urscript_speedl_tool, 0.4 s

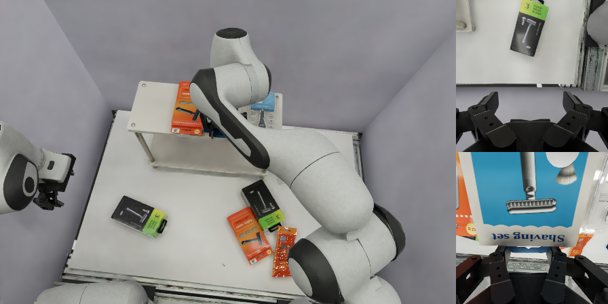R -3 784 435, -6 97 -24, 100 5 -5, 47. L -451 811 265, 0 100 0, -9 0 -100, 85. Camera 1177, 2 90 43, 100 -2 0

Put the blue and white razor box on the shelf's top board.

speedl(in_tool([0.005, -0.001, 0.024, 0.00, -0.01, 0.00]), a=5) # right
rq_move(230) # right
speedl(in_tool([0.000, 0.000, 0.000, 0.00, 0.00, 0.00]), a=5) # left
rq_move(0) # left
